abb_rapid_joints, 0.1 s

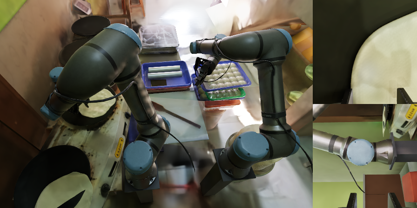R joints -84 -138 -76 -148 134 -91, 442 -132 269, -76 64 0, 0 -1 -100, 40. L joints -33 -108 -120 -43 87 6, 398 558 147, 7 -3 -100, 76 -64 7, 57. Camera -260 182 1013, 60 -6 -80, -10 -99 0
T_ROB_R: MoveAbsJ [-84.5,-137.7,-75.7,-147.7,134.2,-90.8], vmax, fine, tool0;
T_ROB_R: g_MoveTo 40.3;
T_ROB_L: MoveAbsJ [-33.4,-107.5,-119.6,-43.4,86.7,6.4], vmax, fine, tool0;
T_ROB_L: g_MoveTo 56.6;

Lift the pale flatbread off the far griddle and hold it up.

T_ROB_R: g_MoveTo 39.7;
T_ROB_L: MoveAbsJ [-35.2,-107.9,-119.1,-43.5,86.6,4.6], vmax, fine, tool0;
T_ROB_L: g_MoveTo 56.5;
